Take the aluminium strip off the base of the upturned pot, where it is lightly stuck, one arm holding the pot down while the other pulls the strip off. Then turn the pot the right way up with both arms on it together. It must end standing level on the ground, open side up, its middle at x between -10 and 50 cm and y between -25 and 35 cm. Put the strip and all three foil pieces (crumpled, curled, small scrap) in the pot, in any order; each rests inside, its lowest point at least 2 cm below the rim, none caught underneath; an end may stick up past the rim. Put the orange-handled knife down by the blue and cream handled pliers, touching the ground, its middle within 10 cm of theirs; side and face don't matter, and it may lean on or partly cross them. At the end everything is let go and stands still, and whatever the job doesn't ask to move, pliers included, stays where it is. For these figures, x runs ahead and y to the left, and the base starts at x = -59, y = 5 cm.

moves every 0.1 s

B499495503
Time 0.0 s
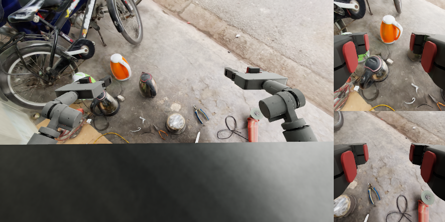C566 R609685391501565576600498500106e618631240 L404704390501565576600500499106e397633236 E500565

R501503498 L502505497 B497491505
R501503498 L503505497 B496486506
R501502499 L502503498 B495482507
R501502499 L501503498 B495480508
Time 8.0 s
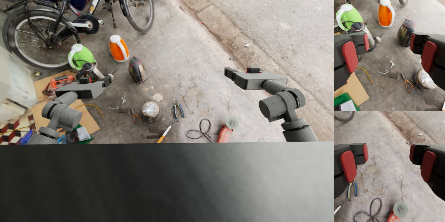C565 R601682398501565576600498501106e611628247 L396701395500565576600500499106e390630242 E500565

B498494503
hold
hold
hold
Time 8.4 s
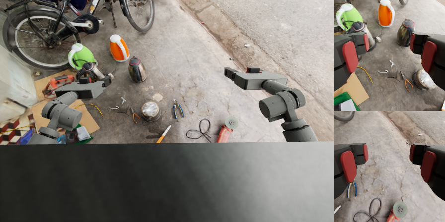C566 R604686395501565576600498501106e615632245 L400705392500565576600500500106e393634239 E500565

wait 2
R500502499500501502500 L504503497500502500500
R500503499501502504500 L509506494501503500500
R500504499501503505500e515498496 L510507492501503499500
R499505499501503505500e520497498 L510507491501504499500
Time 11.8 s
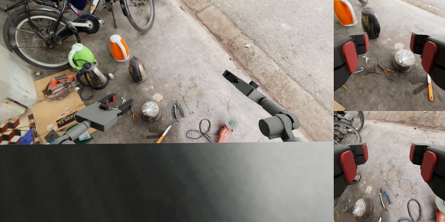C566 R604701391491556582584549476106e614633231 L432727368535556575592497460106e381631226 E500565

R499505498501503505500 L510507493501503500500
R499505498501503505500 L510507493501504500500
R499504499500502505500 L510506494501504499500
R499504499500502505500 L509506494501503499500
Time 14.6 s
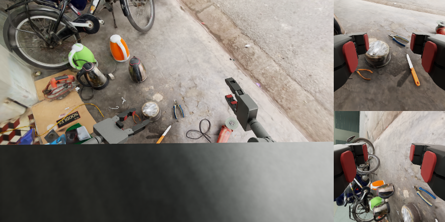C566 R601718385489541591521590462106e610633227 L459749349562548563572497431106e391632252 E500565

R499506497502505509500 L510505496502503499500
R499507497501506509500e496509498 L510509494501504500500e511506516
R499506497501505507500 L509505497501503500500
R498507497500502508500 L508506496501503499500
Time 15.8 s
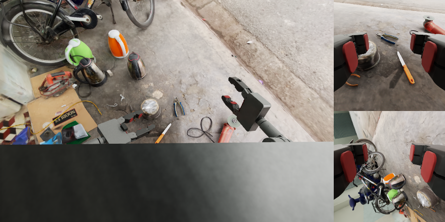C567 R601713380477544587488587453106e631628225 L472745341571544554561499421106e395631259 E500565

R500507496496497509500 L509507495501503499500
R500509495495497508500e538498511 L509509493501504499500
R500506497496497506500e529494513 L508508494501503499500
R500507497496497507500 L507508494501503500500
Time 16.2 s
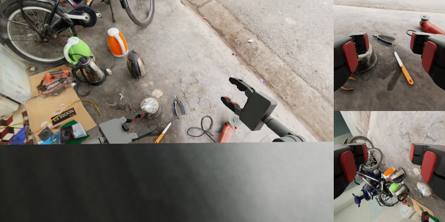C567 R596710375468546583480582447106e641620227 L472742337574543551557500418106e391629258 E500565

R499506496496496508500 L509508494501504499500
R501507496496497508500 L510510494501504499500
R501506497497497507500 L507508495501503500500
R500505497497497507500 L508507495501503500500
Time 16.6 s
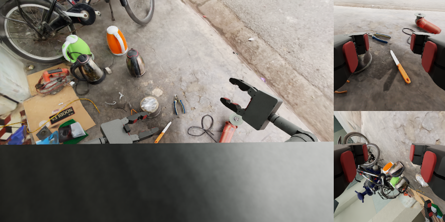C566 R594705374458546578474576441106e653607238 L475737335577542548553501415106e391626259 E500565

R501504498496497508500 L509508494501503499500
R500507497495497508500 L509510493501504499500
R500505498497497506500 L507508494501503499500
R499505497497497507500 L508508494501503499500
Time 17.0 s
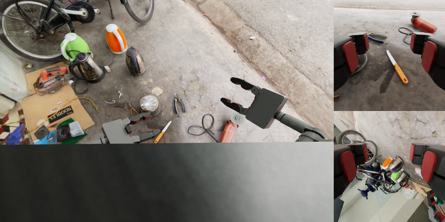C565 R593703376451546574467569435106e656601249 L477736337580540544548501412106e389626265 E500565

R498505496496496509500 L508508495501503499500
R499507496496496509500 L509510494501504500500
R498504497497497506500 L508507495501503499500e501509502
R498504497496497507500 L507509495501503499500e499514502
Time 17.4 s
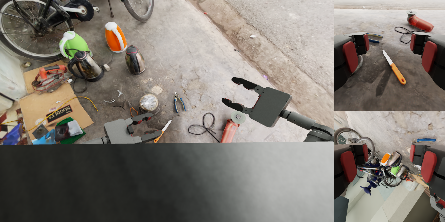C566 R594700373442544568464561429106e659598254 L482734331582539542545502411106e393626261 E500565

R497506495495496508500 L507510495501504499500
R496507495496496509500 L508512494502504499500
R498506496497497507500 L507509495501503500500
R497506495496497507500 L506510495501503500500
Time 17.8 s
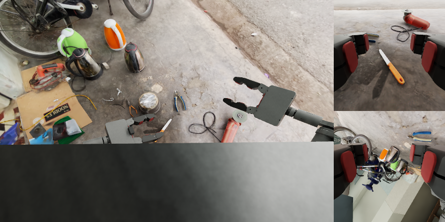C566 R598699373433541561462552424106e662599263 L489734329583538540542503409106e397627260 E500565

R496506494495496509500 L506511495501503499500
R495507494496496510500 L506513495501503499500
R496506495497497507500 L505510497e506508504
R493506493496498504500 L503509497e508507504
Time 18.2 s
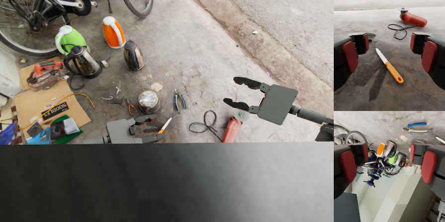C566 R593696368426537557459543419106e651604263 L487733325585537537538504408106e393627261 E500565

R493508491495499503500 L505507497
R495511490494500503500 L503509498
R497510491495501503500 L503509498500501500500
R497511491495500502500 L503509498
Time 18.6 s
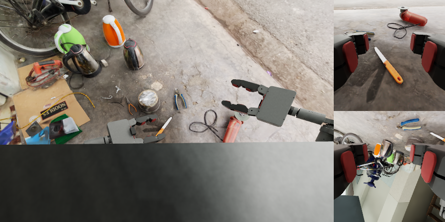C566 R584692367425538553458535416106e647598266 L483729328585537536538504407106e389622264 E500565

R498506495496500501500 L502505499
R497507494497500500500 L501505499
R497508491496501500500 L501505499
R496509490495501500500 L501506499
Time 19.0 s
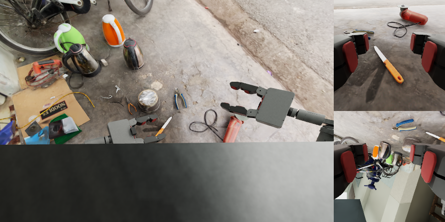C566 R582693363424541551457529414106e651595265 L483729328585538536537505407106e390622265 E500565

R497511490495501500500e512496493 L501507499e501507501
R498511491495501500500 L501508499
R496510490495501500500 L501506500
R496511490495501499500 L501507499
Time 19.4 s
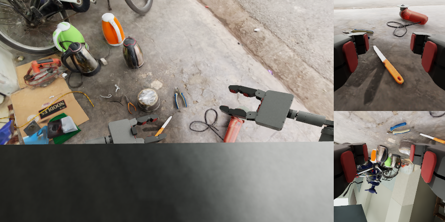C566 R583699354427545552453523415106e654596256 L486733327587537533534505406106e390626267 E500565

R497508492496501500500 L501505499
R499509493497501500500 L500506499
R497509491496501500500 L500505500
R496510490495501500500 L500506500
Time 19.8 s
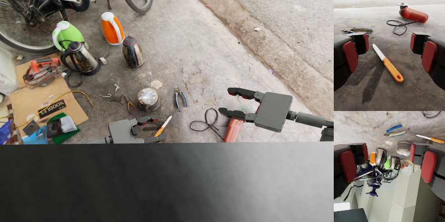C566 R582701351427547550452518414106e657593254 L486733327587537533534505406106e390627267 E500565

R496510490496501500500 L501507499
R496509490496501500500 L500507499
R496510490496501499500 L500507499
R496510490496501499500 L501506500
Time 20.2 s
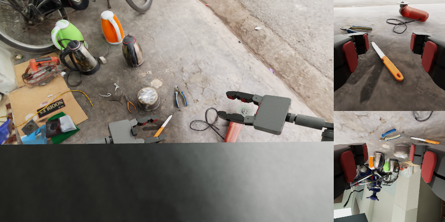C566 R581699351427550546453513413106e663587259 L489730329586537535536505407106e394623267 E500565

R497509491496501500500 L500506500
R497507492496501500500 L500505499
R497507493496501500500 L500505499
R498507493497501500500 L501505499
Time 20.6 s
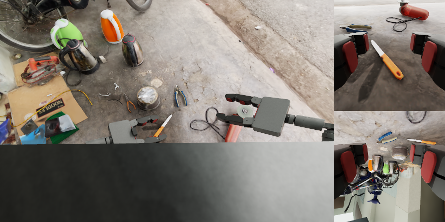C566 R582706347428553545452508413106e667592256 L490737327586537536537505407106e396630265 E500565

R498505494498500500500 L500504500
R498505494498500500500 L500504500
R498505495498501500500 L501504500
R498504496498501500500 L500503500
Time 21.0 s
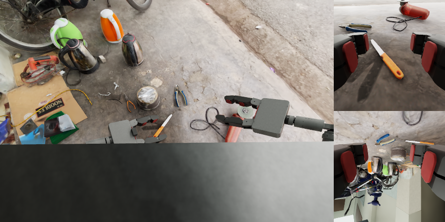C566 R581707344428554543452506413106e667591256 L491737327586537536537505407106e396630265 E500565

R498504497498500500500 L500502500
R498504497498500500500 L500502500
R499503496 L501503500
R500503497498501500500 L501503500
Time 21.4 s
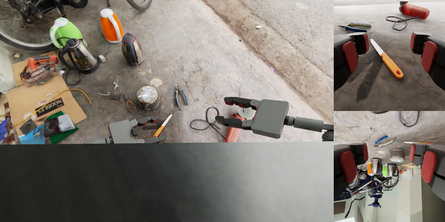C565 R581701348428555542451503413106e668584261 L491730331586537536537505407106e396623270 E500565

R499504497 L500503500
R499503498
R499502498 L500501500
R499502498499500500500 L500502500
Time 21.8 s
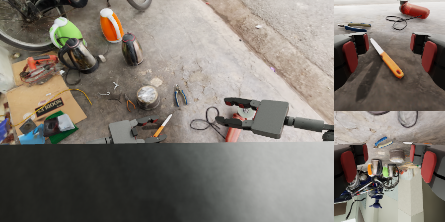C565 R581701347428556542451502413106e669583261 L491730332586537536537505407106e396623270 E500565

R499503497 L500502500
R499502498498500500500 L500502500
R498502497 L500503500
R499502498 L500503500
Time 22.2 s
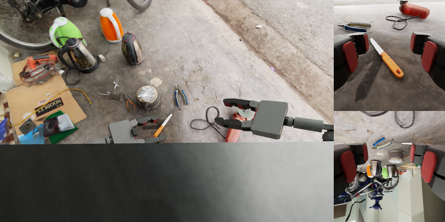C565 R580702346428557540451500413106e669582261 L491730331586537536537505407106e396623270 E500565

R500504498499501500500 L500503500
R499502498
hold
hold
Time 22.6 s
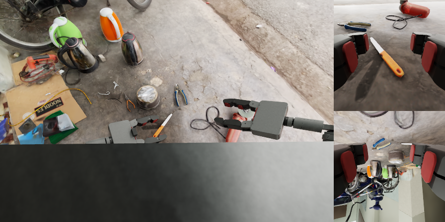C565 R580701346429557540451500413106e669582261 L491730331586537536537505407106e396623270 E500565

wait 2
L500502500500500500477
L499503500500500500477
L499504500500500500516
L499505500
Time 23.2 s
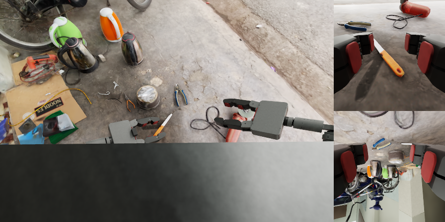C565 R579701345429557540450499413106e669582261 L491731332586537536537505407077e396624270 E500565

L499504500
R501502500 L500505500500500500513
L500504500
L499505500500500500506
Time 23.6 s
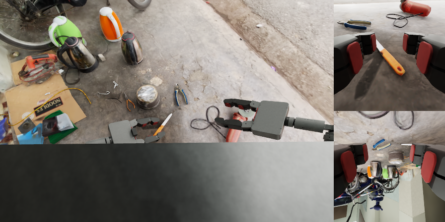C566 R574704342429557540450499413106e664584257 L485734328585537536537505407082e391627266 E500565

L499505500500500499513
L499505500
L499504500500500500512
L499505500
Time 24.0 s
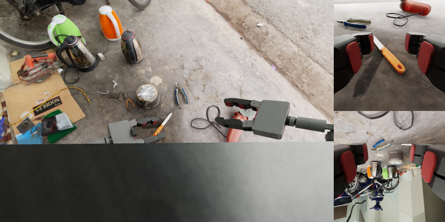C566 R575702340429557541450499413106e665583255 L485733327586537536537505407077e391626266 E500565

L499503500e501501500
R500498500 L499503500500500500495
L499503500500500500475
L499504500500500500505
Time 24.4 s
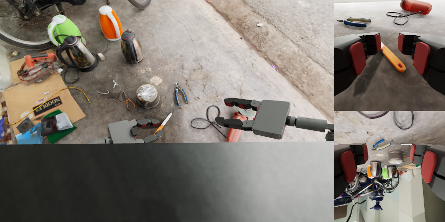C566 R575701340429557541450499413106e666583255 L485734327585538536537505407059e391626266 E500565

L500505500500500500514
L499505500
L499505500500500500515
L499504500
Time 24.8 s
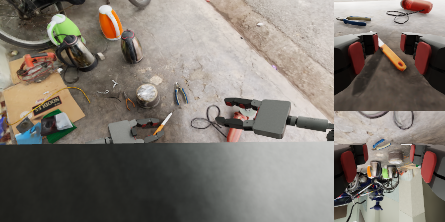C566 R575700340429557541450499413106e666582254 L485734327585538536537505407054e391626266 E500565

L499504500
L499504500500500499513
L499505500
L499504501
